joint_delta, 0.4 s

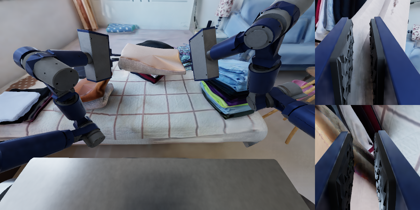R joints -19 82 58 -112 29 116 120, 578 -140 295, 77 19 -61, -56 -24 -79, 11. L joints -131 -107 130 -131 16 110 -107, 598 177 316, 88 -28 -37, 35 -12 93, 9. Torso joints 139. Base. Camera 116 0 539, 65 -1 -76, 0 -100 2

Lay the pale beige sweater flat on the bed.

R486506483459495522525499 L534508534450525520496500
